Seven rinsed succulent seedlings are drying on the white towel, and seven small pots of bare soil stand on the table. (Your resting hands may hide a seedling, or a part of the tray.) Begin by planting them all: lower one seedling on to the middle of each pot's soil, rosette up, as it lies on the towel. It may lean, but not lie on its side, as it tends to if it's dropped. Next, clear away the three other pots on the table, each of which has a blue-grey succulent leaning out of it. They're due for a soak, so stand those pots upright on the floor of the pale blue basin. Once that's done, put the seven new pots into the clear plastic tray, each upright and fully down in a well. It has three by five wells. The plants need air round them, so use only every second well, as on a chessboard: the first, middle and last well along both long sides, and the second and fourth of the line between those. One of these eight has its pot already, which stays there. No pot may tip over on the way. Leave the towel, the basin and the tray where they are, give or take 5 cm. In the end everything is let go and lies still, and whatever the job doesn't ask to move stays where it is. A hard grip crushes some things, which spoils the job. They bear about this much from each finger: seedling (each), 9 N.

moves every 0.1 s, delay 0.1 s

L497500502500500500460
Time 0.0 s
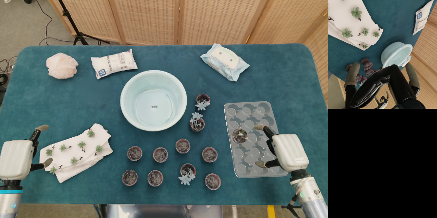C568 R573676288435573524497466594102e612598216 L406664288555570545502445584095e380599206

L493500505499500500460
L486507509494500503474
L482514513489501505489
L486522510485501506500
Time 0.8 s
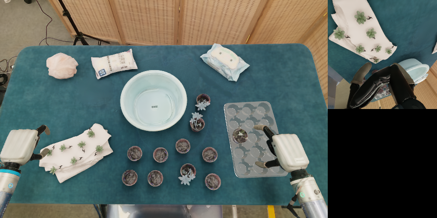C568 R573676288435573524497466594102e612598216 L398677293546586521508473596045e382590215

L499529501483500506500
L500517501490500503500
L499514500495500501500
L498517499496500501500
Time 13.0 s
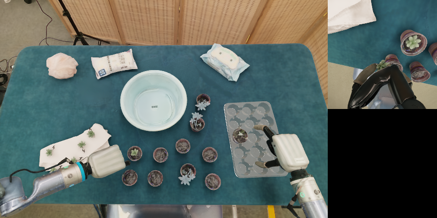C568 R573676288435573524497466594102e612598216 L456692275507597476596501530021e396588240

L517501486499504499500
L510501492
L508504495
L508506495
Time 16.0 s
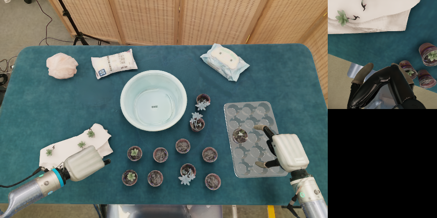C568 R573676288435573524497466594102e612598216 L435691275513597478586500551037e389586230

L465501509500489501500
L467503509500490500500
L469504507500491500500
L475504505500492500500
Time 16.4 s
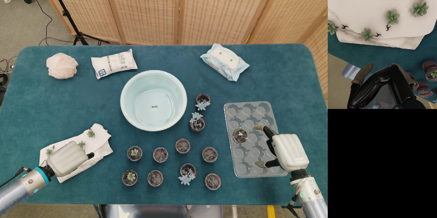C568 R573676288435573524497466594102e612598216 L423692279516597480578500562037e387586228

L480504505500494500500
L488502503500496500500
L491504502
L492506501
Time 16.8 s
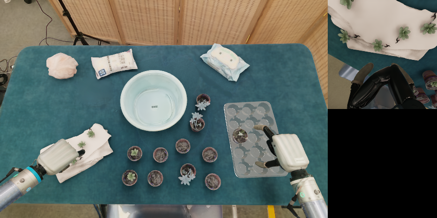C568 R573676288435573524497466594102e612598216 L415693281518597481573500569037e387588226

L492507501
L494506501
L495505501
L495505500500499500500
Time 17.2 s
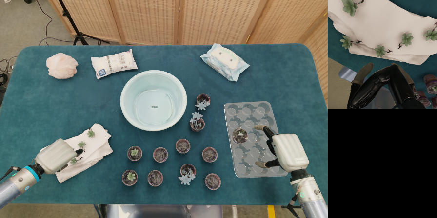C568 R573676288435573524497466594102e612598216 L413695281517597481573500569037e387591226

L495505500
L495504501
L497502501
hold
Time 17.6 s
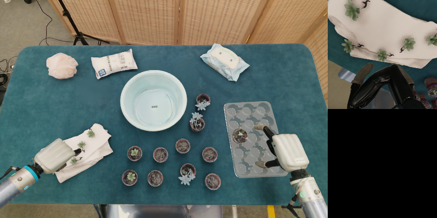C568 R573676288435573524497466594102e612598216 L411697282518597482572500569037e387593226

hold
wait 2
L500507499
L499514499
L500518499
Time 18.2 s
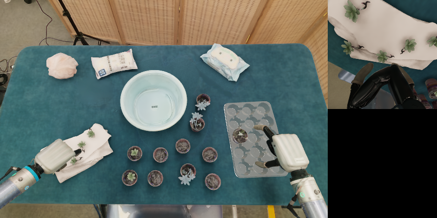C568 R573676288435573524497466594102e612598216 L411700282518597481572500569038e387596226

L500518500
L501513500
L500508500
L500503500500500500477
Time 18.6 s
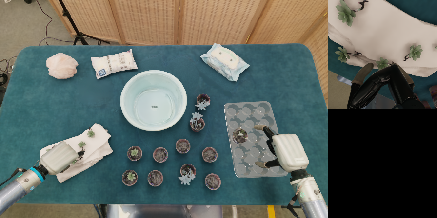C568 R573676288435573524497466594102e612598216 L411705282518597481572500569038e388601226

L500501500500500500477
L500500500500500500490
hold
hold
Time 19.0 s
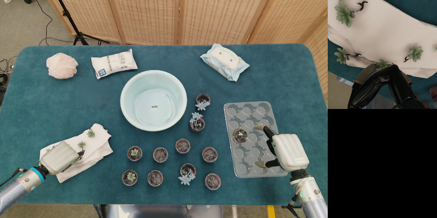C568 R573676288435573524497466594102e612598216 L411706282518597481572500569021e388601226

hold
L502489499
L503479499
L514474499500502500500
L526474497501504500500
L534481495500507500500
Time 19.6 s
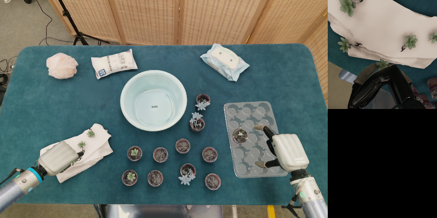C568 R573676288435573524497466594102e612598216 L415698280517597481574501567021e387593227

L533489495500509500500
L534491495500510500500
L534493494500510500500
L535495495500510500500
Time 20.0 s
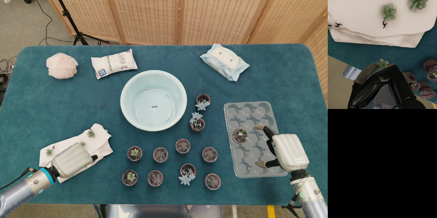C568 R573676288435573524497466594102e612598216 L429693277514597479582501557021e388588229

L534497494500510500500
L535497494500510499500
L536499494500510499500
L535499494500510500500
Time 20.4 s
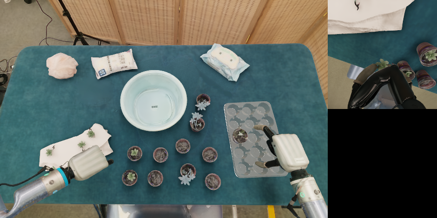C568 R573676288435573524497466594102e612598216 L443692275511597477589500545021e391587233

L535499493500510500500
L536499494500510500500
L535500494499510500500
L535500494500510500500
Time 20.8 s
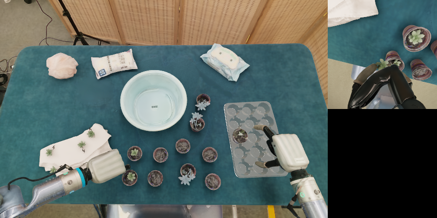C568 R573676288435573524497466594102e612598216 L457692272507597476595501532021e395588238

L535501493500510500500
L535501493499509499500
L534502494500509500500
L531503495500509500500
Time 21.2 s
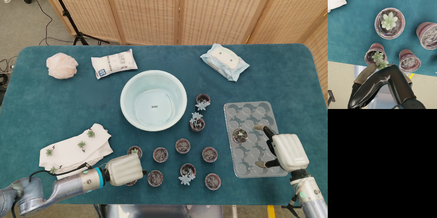C568 R573676288435573524497466594102e612598216 L471693269504597475598501518021e401590244

L527502495500507500500
L520502497501506500500
L513501497500503500500
L510503499
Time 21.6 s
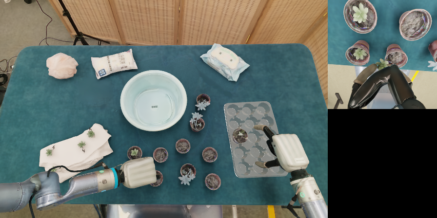C568 R573676288435573524497466594102e612598216 L480694267502597475600501509021e406592248

L510504499
L510504498499501499500
L508504499
L507503499
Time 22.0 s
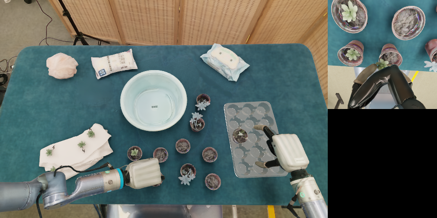C568 R573676288435573524497466594102e612598216 L484695267502597474600500508021e408594249

L507503499
L507503499
L506503499
L503501500
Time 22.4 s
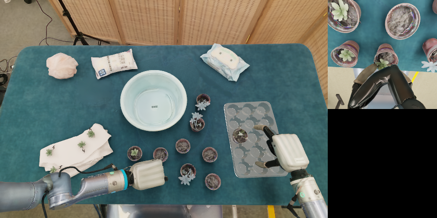C568 R573676288435573524497466594102e612598216 L487697266501597475600500507021e409596249

hold
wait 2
L501504501
L501507501
L501504500500501500527
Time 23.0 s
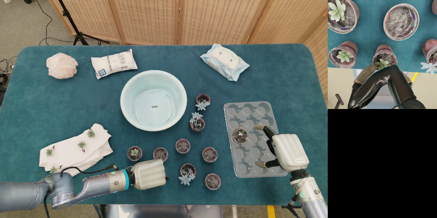C568 R573676288435573524497466594102e612598216 L487698266501597475600500507021e409597249

L500500499500501500527
L496490502500501500514
L493481505500500500505
L483483513501496500500
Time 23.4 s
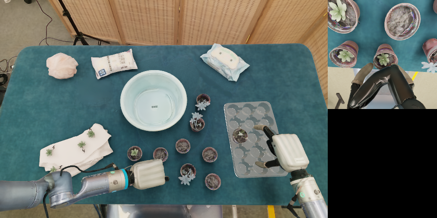C568 R573676288435573524497466594102e612598216 L486696267501596474600501507037e409596249

L475489517501491500500
L481496511500494501500
L484497509499490500500
L480496514501484500500
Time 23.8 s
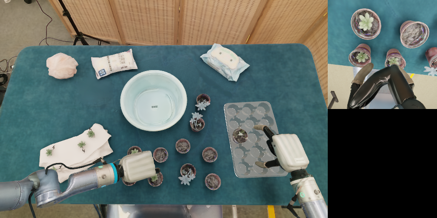C568 R573676288435573524497466594102e612598216 L478692273504597476598501518037e403591246

L474498516499479500500
L475498514498479499500
L475498515499480499500
L475498516499479499500
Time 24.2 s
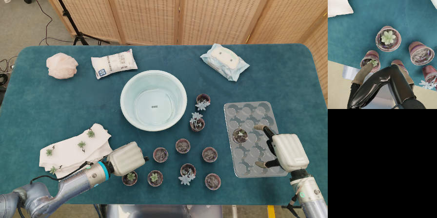C568 R573676288435573524497466594102e612598216 L468691279509597478591501542037e397593240

L476498516499479498500
L476499516499479498500
L475500517500480499500
L476500516499480499500
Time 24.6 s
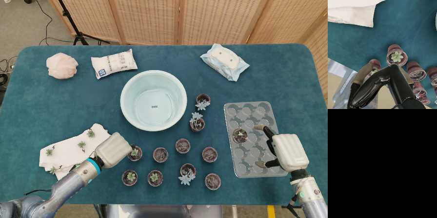C568 R573676288435573524497466594102e612598216 L458691286516597481575500567037e395594238

L475500515499480500500
L476500516500480500500
L477500516500480499500
L477500516500480499500
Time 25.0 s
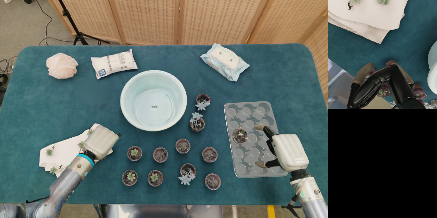C568 R573676288435573524497466594102e612598216 L446691293522597487549501587037e396595239

L476501517500480500500
L476502518500481500500
L476503517501481500500
L478503516501482500500
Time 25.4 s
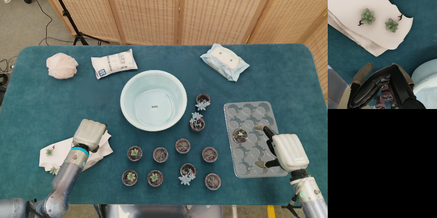C568 R573676288435573524497466594102e612598216 L435692301525597494522500597038e399598241

L487502510500488500500
L490503508500493500500
L490507508500495500500
L489507507500496500500
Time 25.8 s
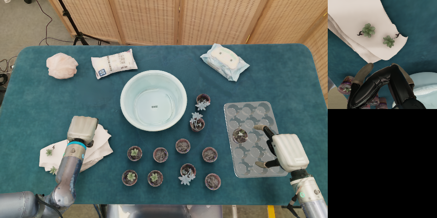C568 R573676288435573524497466594102e612598216 L430693304525597497510500600038e401600242

L492506505500497499500
L494505504
L495504504500498500500
L496504504
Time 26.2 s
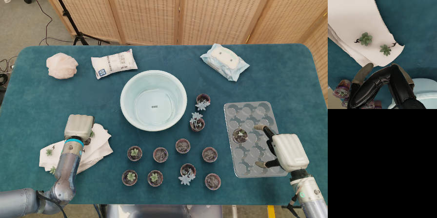C568 R573676288435573524497466594102e612598216 L426696307525597499505500600038e401602242

L496504503500498500500
L496503503500498500500
L497502503
L499501502
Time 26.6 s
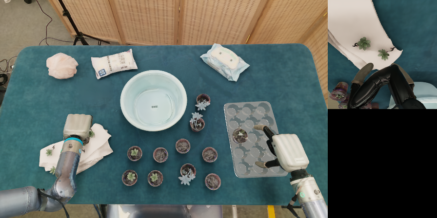C568 R573676288435573524497466594102e612598216 L424697308525597499503500600038e401603242

hold
hold
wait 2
L501507500500499500500
L500514500
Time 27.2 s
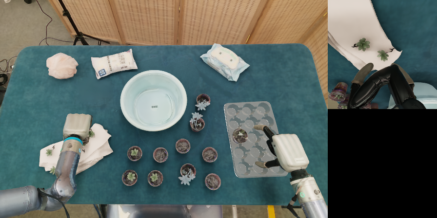C568 R573676288435573524497466594102e612598216 L424698308525597499502500600038e402603242

L501517499
L499519499
L500514499
L500509498
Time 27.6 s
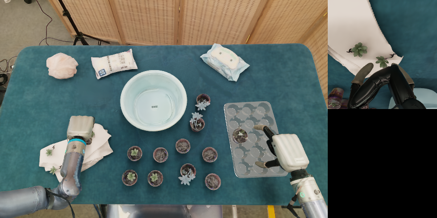C568 R573676288435573524497466594102e612598216 L424704308525597500502500600038e404609242

L499504499500500500477
L499502499499500500477
L499500500500500500490
hold
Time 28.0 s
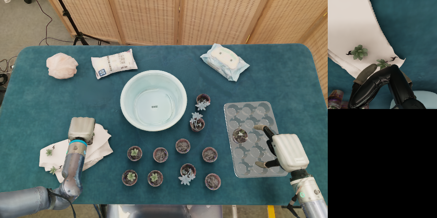C568 R573676288435573524497466594102e612598216 L425706308526597499502500600021e404610242

hold
hold
L501489499
L502478499
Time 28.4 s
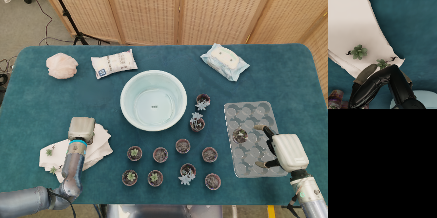C568 R573676288435573524497466594102e612598216 L425705308526597499502500600021e404609242

L515474497500504500500
L527476493500508500500
L535483490500513499500
L533488490500516500500
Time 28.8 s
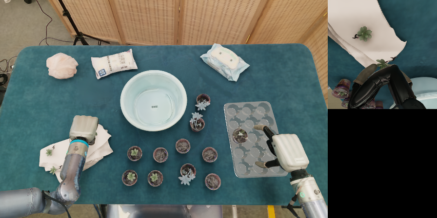C568 R573676288435573524497466594102e612598216 L432696305525597497510501599021e403603243

L519494493500510500500
L520496493500510500500
L527496491500514500500
L535496489500517500500
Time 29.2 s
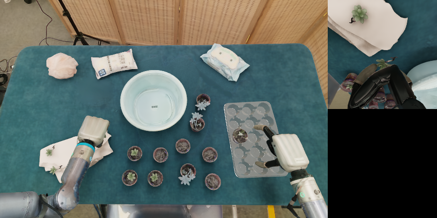C568 R573676288435573524497466594102e612598216 L442693302524597493527500596021e402600244

L534496489500517500500
L534497489500517500500
L534498488500517500500
L534499488500517500500
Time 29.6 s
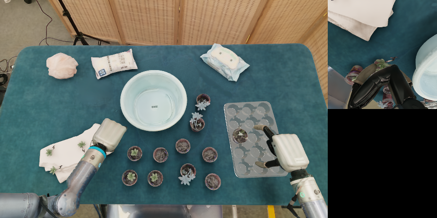C568 R573676288435573524497466594102e612598216 L456692298522597487549500587021e404598245

L534500488500517500500
L534500488500516500500
L534500488500516500500
L534501489500517500500
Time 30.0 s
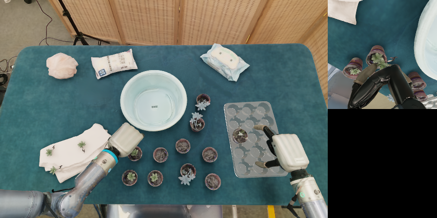C568 R573676288435573524497466594102e612598216 L470691293518597483568500573021e406598247

L534502489500517500500
L520501493500510500500
L518501494500508500500
L520502494500509500500
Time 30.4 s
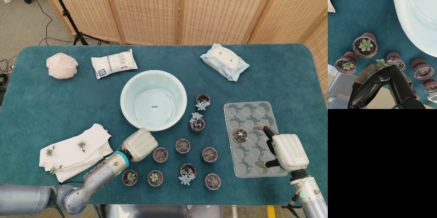C568 R573676288435573524497466594102e612598216 L480692289515597480581500559021e409598249

L522502492499510500500
L513502496500506500500
L509503498
L509505496500502500500
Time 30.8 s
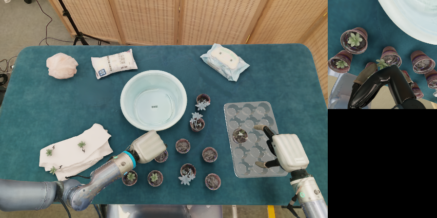C568 R573676288435573524497466594102e612598216 L487693288512597478586500551021e412599251

L509506496
L507505497
L507504497
L506504499
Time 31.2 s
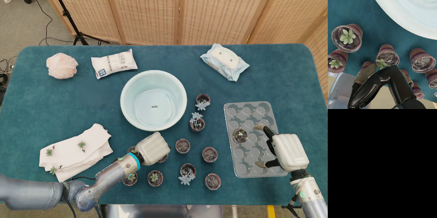C568 R573676288435573524497466594102e612598216 L490695286512597478587500549021e414601252

L506505498500501500500
L505504498
L503502498
hold
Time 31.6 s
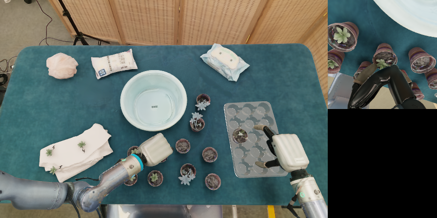C568 R573676288435573524497466594102e612598216 L492697286512597478587500549021e416603252

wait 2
L501504500
L500507500
L500504499500500500527
L499501499499500500527
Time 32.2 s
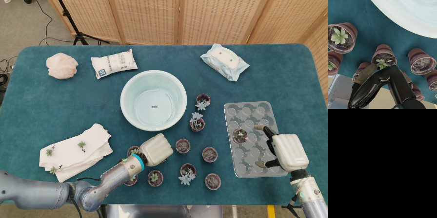C568 R573676288435573524497466594102e612598216 L492698286512597478587500549024e416603252

L496490500499500500513
L492481501500501500505
L480483504501500499500
L469490505500499500500
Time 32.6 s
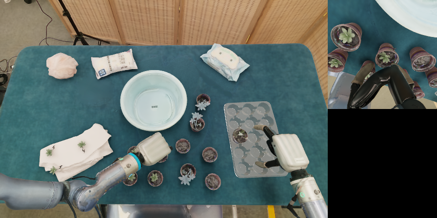C568 R573676288435573524497466594102e612598216 L489694286512597477588500548037e413600251

L463494505500498501500
L465495505500498500500
L465497505500498500500
L464498506501498501500
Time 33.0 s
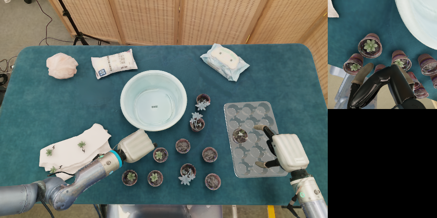C568 R573676288435573524497466594102e612598216 L475691288514596477586500551037e403596245

L464498506501498501500
L464499506501498501500
L464499507501498501500
L464500506501498501500
